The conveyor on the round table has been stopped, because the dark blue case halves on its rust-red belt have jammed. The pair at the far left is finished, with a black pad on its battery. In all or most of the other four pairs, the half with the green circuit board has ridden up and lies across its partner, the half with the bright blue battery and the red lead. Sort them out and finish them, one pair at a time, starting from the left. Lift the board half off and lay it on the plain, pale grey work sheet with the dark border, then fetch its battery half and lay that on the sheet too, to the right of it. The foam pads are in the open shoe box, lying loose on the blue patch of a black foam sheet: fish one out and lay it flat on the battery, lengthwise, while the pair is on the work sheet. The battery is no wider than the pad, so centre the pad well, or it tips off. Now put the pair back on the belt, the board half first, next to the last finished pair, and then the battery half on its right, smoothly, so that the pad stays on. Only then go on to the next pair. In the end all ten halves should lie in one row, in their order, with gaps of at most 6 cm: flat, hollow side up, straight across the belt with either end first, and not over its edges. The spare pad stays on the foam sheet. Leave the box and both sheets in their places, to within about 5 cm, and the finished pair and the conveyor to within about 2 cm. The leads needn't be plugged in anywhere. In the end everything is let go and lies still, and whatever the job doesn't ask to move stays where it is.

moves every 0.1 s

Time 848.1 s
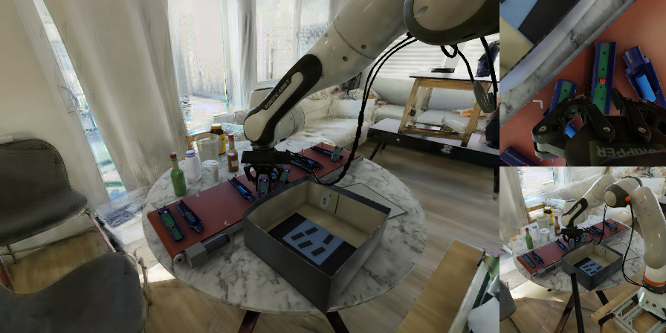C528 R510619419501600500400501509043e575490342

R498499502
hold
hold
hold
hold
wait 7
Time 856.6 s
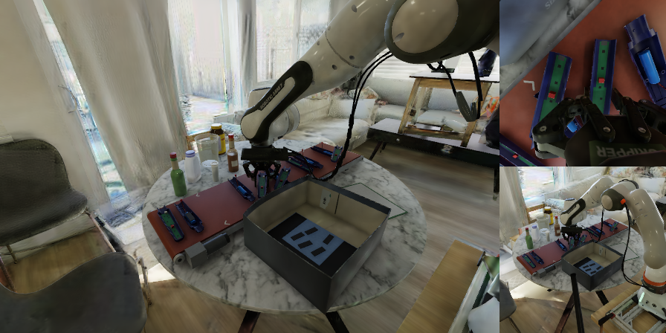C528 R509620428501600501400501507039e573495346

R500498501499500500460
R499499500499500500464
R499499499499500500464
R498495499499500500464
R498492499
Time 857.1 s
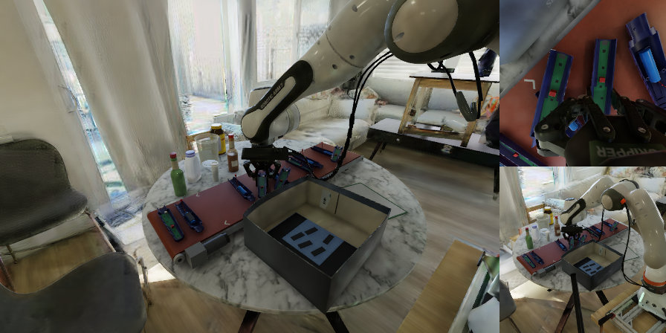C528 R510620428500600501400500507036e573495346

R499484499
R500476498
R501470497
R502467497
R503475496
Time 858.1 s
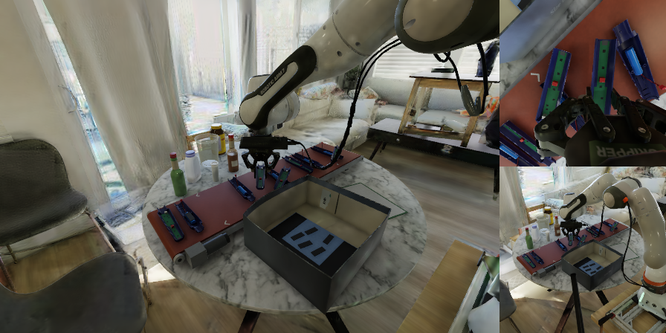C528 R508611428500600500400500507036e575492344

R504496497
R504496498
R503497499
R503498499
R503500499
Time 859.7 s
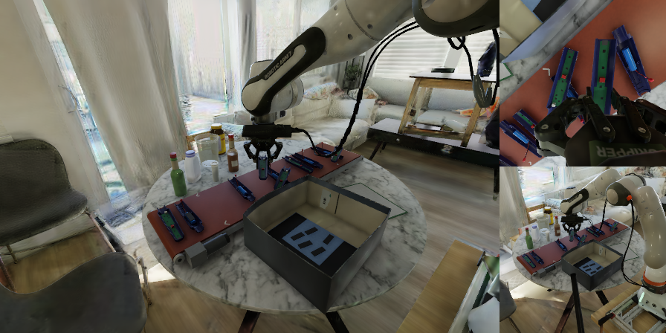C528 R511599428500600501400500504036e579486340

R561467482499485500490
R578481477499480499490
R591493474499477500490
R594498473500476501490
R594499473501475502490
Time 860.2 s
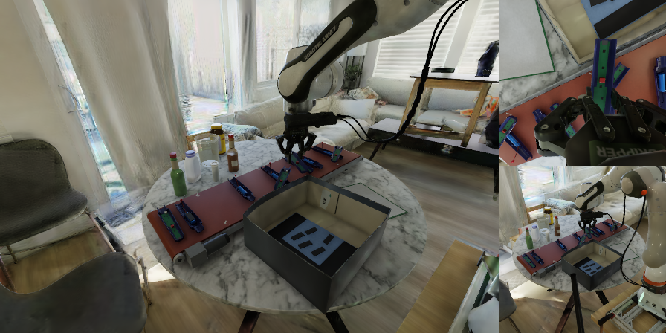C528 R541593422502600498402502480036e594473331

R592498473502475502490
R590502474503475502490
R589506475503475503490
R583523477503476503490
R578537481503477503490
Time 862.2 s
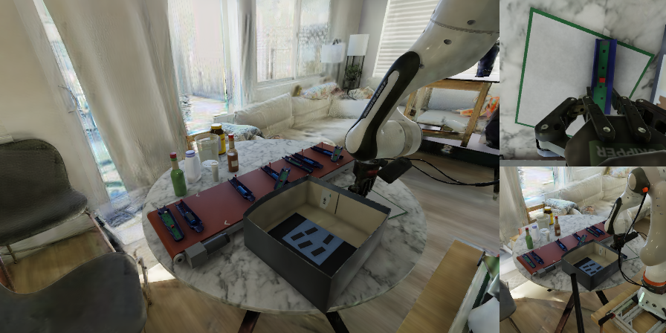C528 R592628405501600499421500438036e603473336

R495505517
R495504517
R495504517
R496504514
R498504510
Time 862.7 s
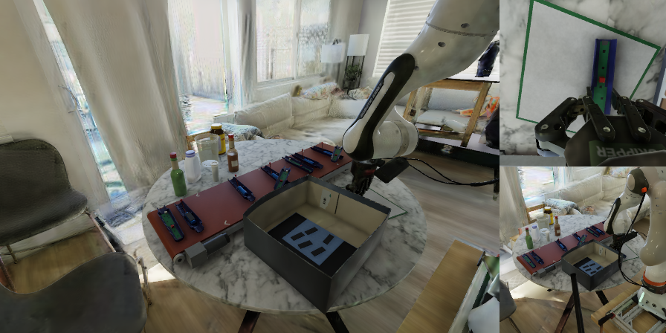C528 R591628408501600501421501438036e602474337

R500503505
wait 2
R500498499
R499497498
R499497498
R499497498
R500497498
R500497499
R500497499
R500498498
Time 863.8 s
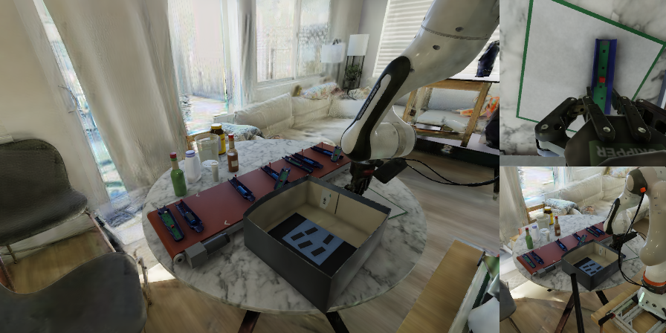C528 R591629410501600501421501439036e602474339

R500498498
R500499498
R501499497
R501500497
R501500497
R501500498
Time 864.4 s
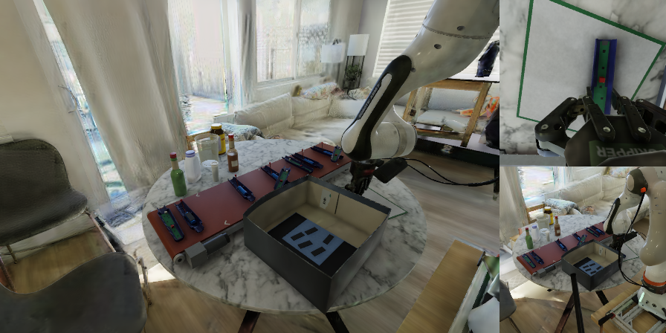C528 R591629409501600501421501439036e602474338

hold
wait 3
R500501500
R500502500
R500503500500500500516
R500503500500500500516
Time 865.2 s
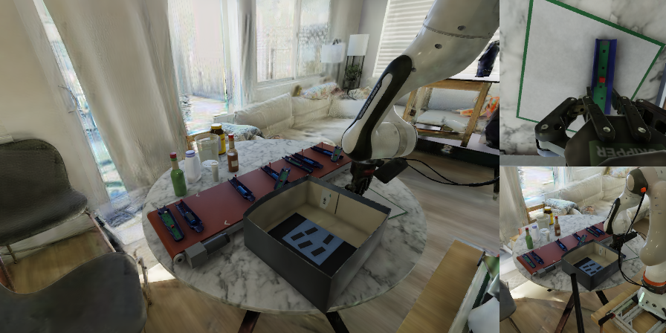C528 R591629409501600501421501439038e602474338

R500499500500500500516
R500495501500500500510
R500477501
R500460500
R493441499
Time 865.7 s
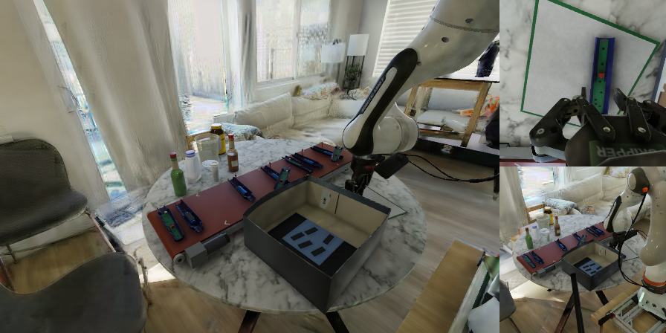C528 R590623410500600502422501438052e604472334

R486429498499502500500
R469424498499503500500
R456423499499504499500
R443436502500504498500
R434449505500504497500
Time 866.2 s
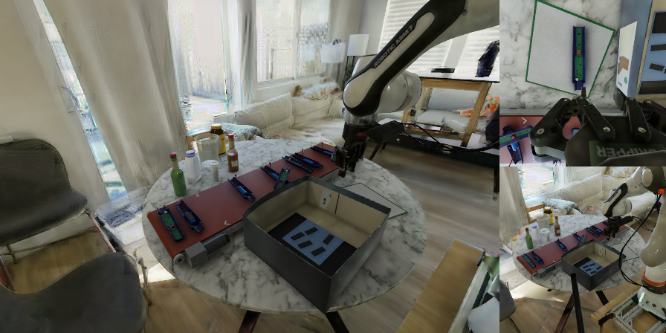C528 R576596410497600501421498439052e611465318

R430471507500504497507
R428489509499505496507
R428501512499505496506
R427508514498505496500
R425512516498505496500
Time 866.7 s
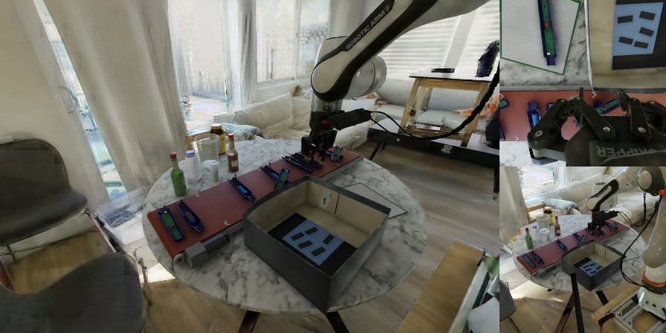C528 R549589410497600502419499441059e605466319

R423513517498506496500
R420521516498506497500
R419529516498506497500
R418540515498506497500
R418548515498506497500
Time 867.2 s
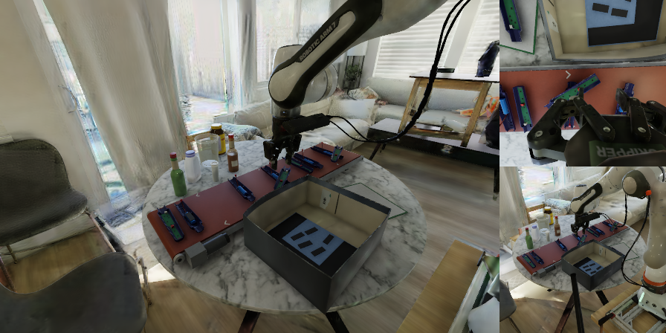C528 R524592412498600502417500444059e592472328

R418553515498506498500
R419555515498506498500
R428551514498506498500
R437546513498505498500
R455535511498505498500
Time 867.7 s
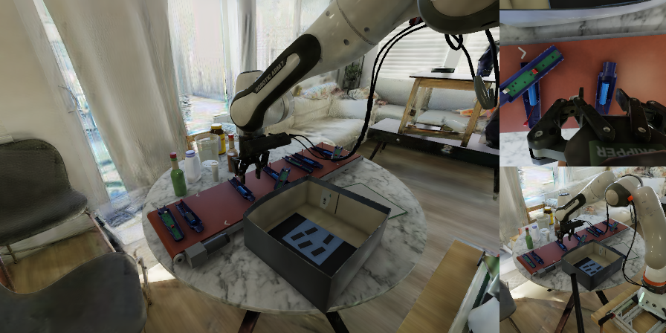C528 R497608415498600502415499447059e574488338

R469526509499504498500
R482518507499504498500
R489513505499503498500
R493511503499503498500
R494511501499503498500
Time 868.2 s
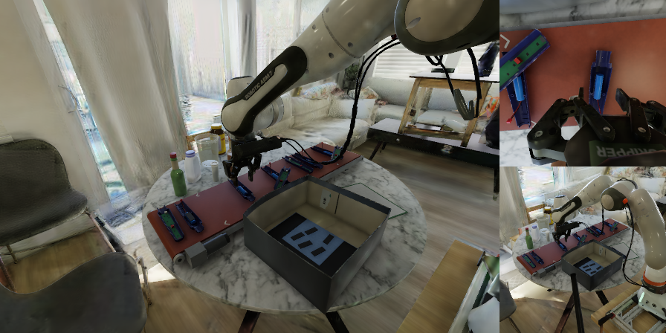C528 R492610417498600502415500447059e570493341

R495512501498503498500
R496512500498503498500
R496511501499502498500
R496509501
R497505500
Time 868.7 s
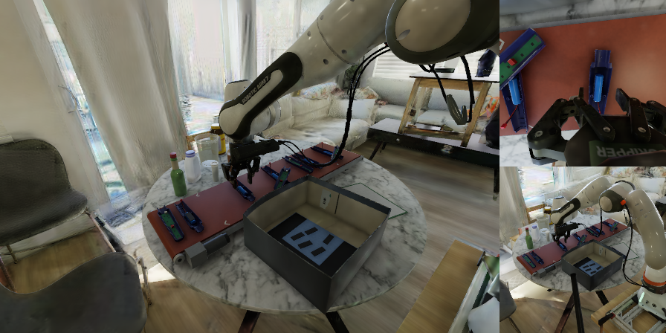C528 R491614417500600500414500449059e569496342

hold
R500498500
R502496500
R502497500
R503498500
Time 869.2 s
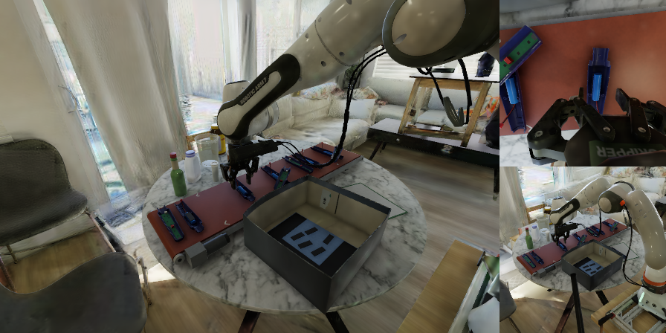C528 R490614418500600500414500450059e568497342

R503498499
R503498499
R503498499
R503499499
R503499499
R503499499
R503499499
R502499498
R502499498
R502500499
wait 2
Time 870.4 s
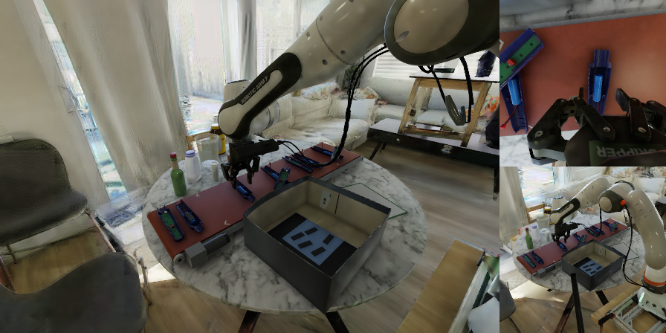C528 R491613417500600500414501450059e568496342

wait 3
R499503501
R499507501
R499514501
R498520502500501500500
R497520504
R495518506
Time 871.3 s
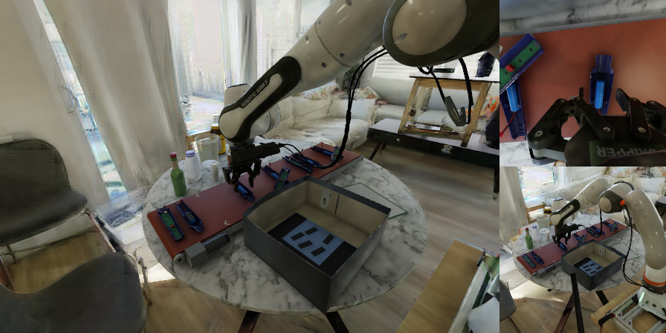C528 R493616416502600499414501450059e568497342

R494514507
R493510507502501502500
R492508507502501502500
R492507506
R493507506502501502460
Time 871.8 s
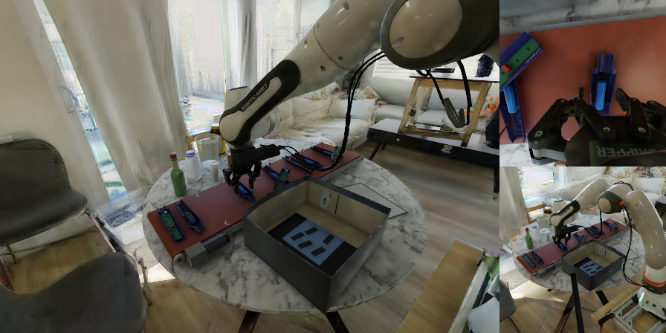C528 R492618416502600500414501450057e568497342

R494506505501501502460
R495504504501501501460
R496502503500501501460
R497496502500501501462
R497492502500500500462
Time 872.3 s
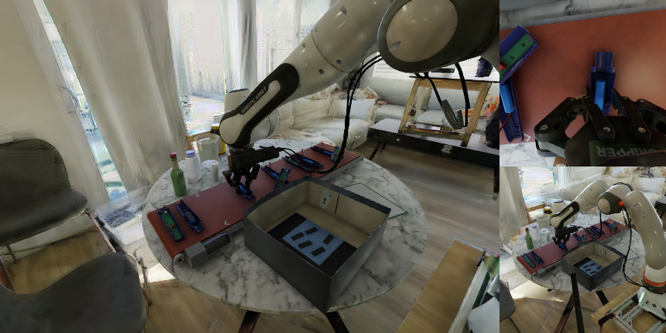C528 R491619417500600501413501450038e567498342

R500474501500500500462
R503457500
R518439497
R533426493
R554432490497498498490
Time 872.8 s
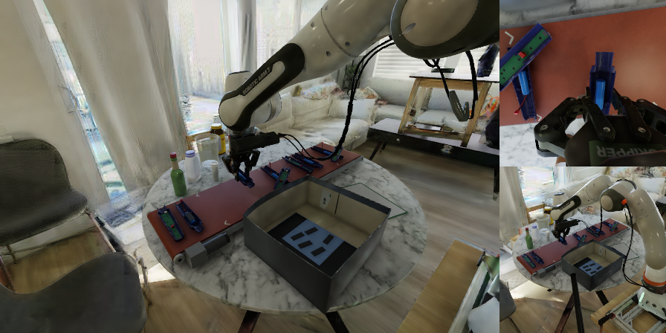C528 R492605421499600503413501451038e571493340

R571444486497497498490
R583466483497495498490
R589482480497494498490
R590492479497494499490
R587495480498493500490
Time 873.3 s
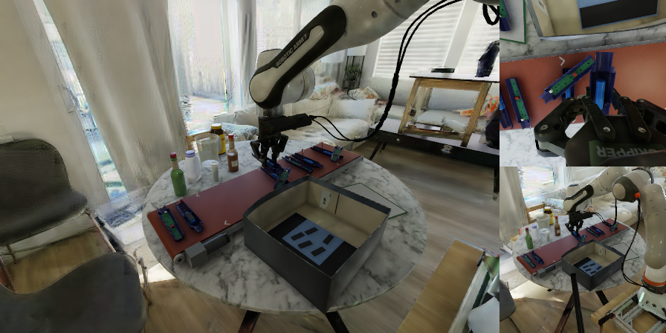C528 R518595421501600501413501451038e585479334

R585495481499493500490
R583493481500493501490
R581492482500493501490
R580492482500493501490
R580492482500493501490
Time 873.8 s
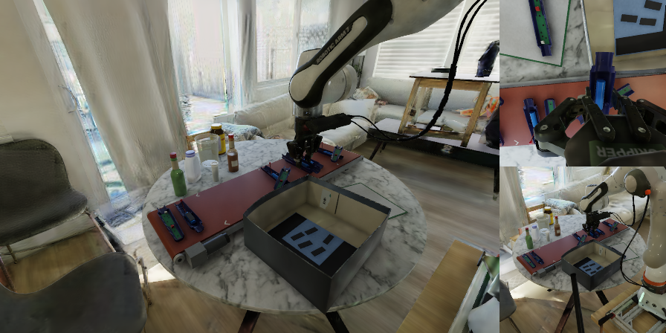C528 R547595419501600500414501448038e597471329

R579493482501493501490
R578497483501493501490
R577501483501493501490
R576516483501493501490
R575531484501493501490
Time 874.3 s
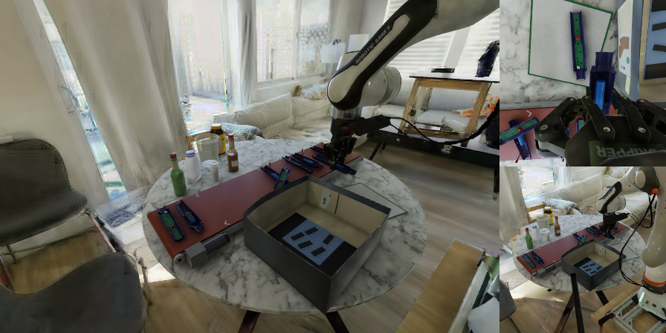C528 R576598418501600500416501446038e607467324

R575546484500493501490
R573556485500493501490
R567558488500493501490
R562557491500494501490
R547547493500495501490
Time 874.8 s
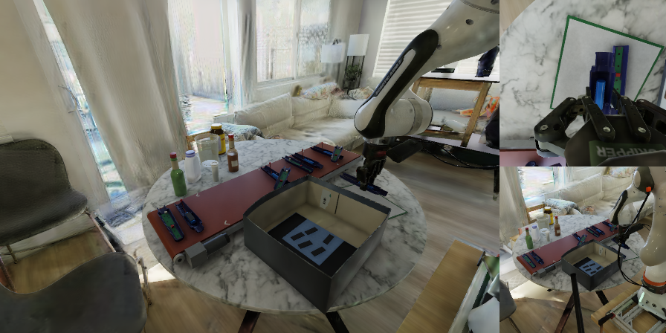C528 R603618414501600501418501442038e608470331

R534537495500495501490
R517523496500495501490
R505513496500496502490
R497508497500496502490
R495506498500497502490
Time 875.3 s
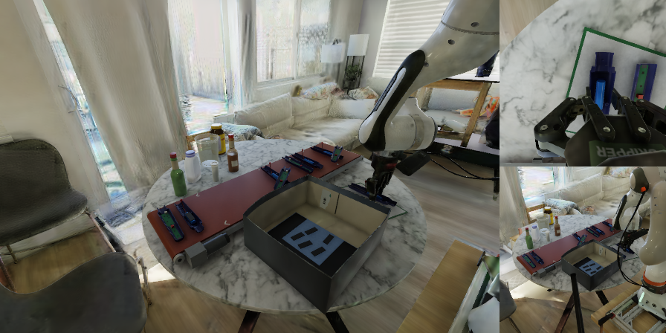C528 R610626413502600500419502441038e606473339

R496506498500497502490
R497506499500497502490
R498504499500497502490
R498502499500497502490
R498501500500497502490
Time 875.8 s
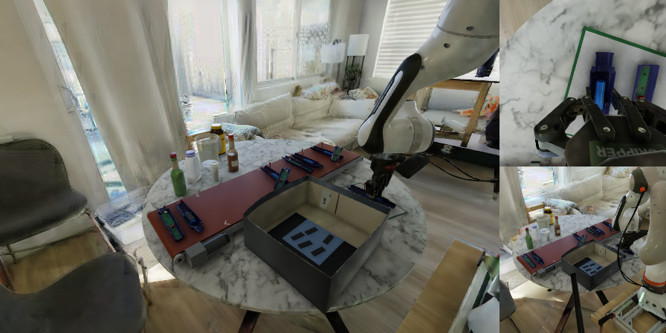C528 R610628413502600500419502441038e606474340

R497500500500497503490
R497500500500497503490
hold
hold
hold
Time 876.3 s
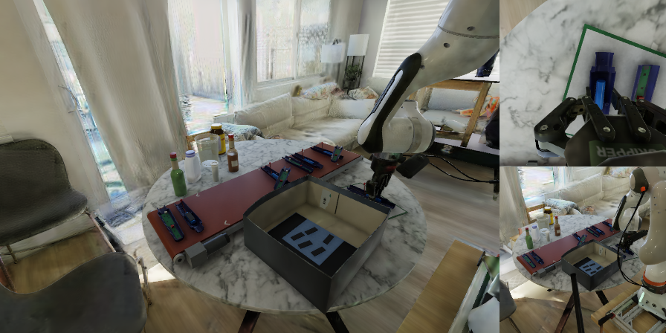C528 R610628413500600500421500439037e607474340

R499499499
R499499499
hold
hold
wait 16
R500501499500501500515
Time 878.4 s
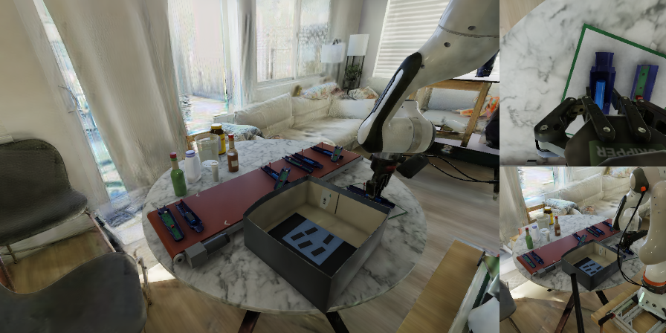C528 R609628413500600500421500439037e607474340

R500501500500500500515
R500498500500501499515
R500494500500501499509
R495480496500504499500
R491467491500507499500
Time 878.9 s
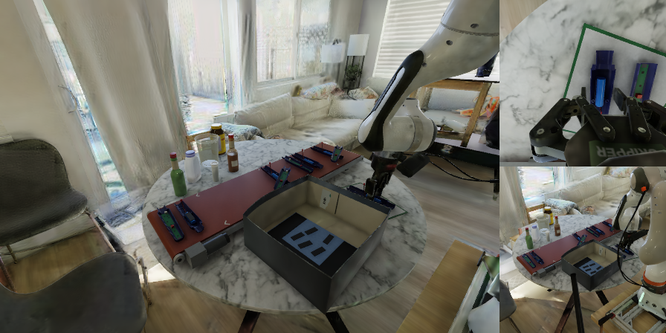C528 R609626414500600502420501440052e608473337

R479453480499516499500
R468444469498523500500
R459439459498530500500
R454437452498534500500
R454438449499537500474
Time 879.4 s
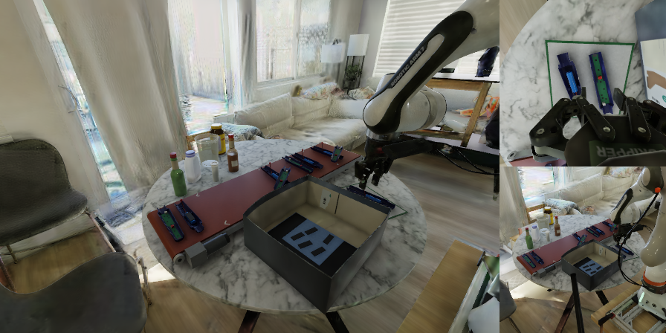C528 R595607405500600501405500468050e615465318

R455439449499538500474
R457450450499539499477
R458462451499539498487
R459479452499540497500
R459492454499540497500
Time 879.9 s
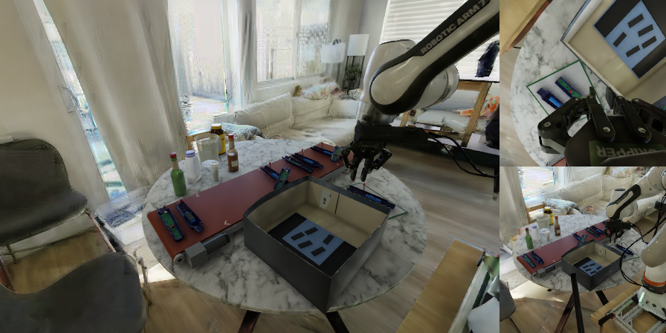C528 R576591387498600501401498516026e624462299

R458512455499540497500
R456527455498540498500
R457544459498538498500
R458558464499536499500
R466568474498529499500
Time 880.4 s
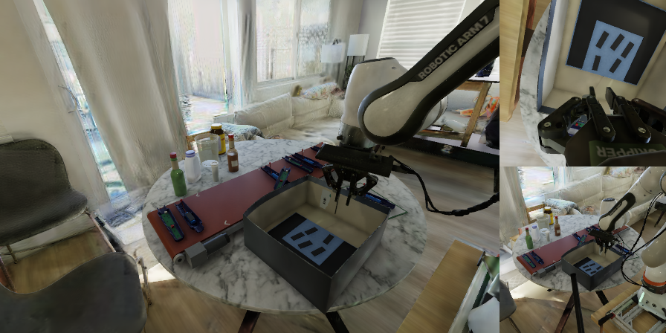C528 R561601371499600502419498559026e619462299

R473573481498522498500
R482569490497514498500
R487562496497509498500
R491546500498505498500
R491532503499503498500
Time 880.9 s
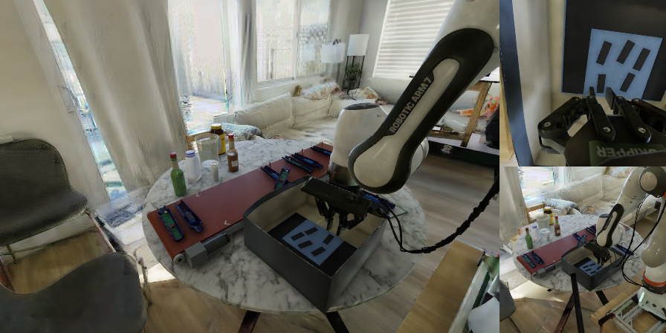C528 R557621367499600500428499570026e605465315

R491519504
R491511505
R492507504
R493506504
R494506503
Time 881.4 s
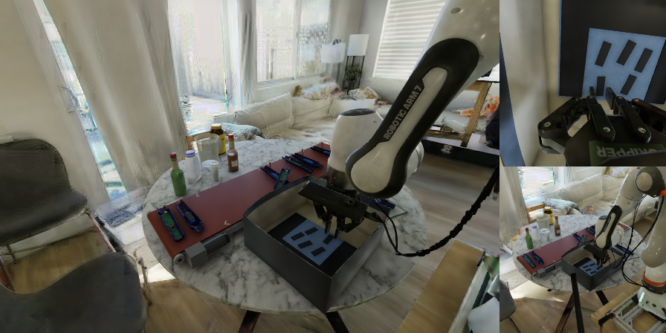C528 R556624367499600500429499570026e602466318

R494506503
R495506502
R497505501
R499504501
hold
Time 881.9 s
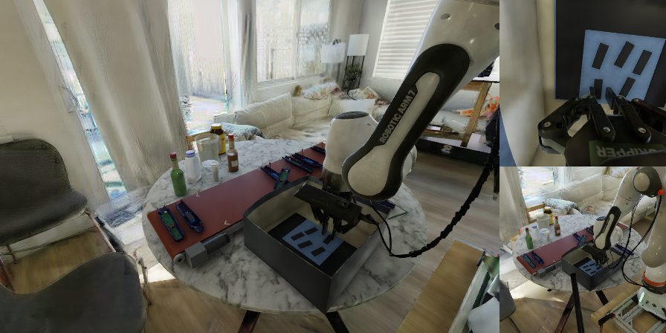C528 R555625368501600500429500571026e600467320

hold
R501498500
R501498499
R501498499
R501498499
R501498499
R501498499
R501498499
R501498499
R501498499
R501498499
R501498499
R502499499
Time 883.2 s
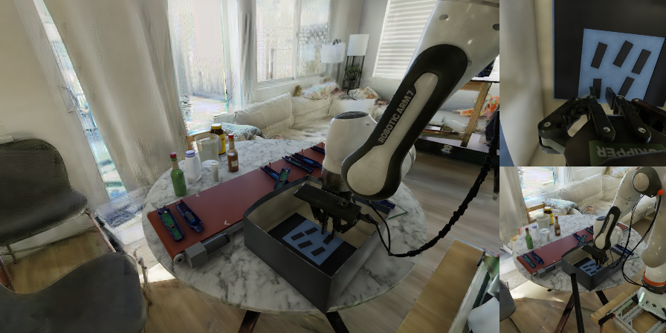C528 R554625368501600500429500571026e600467320

R502499498
R502500498
R502500498
hold
hold
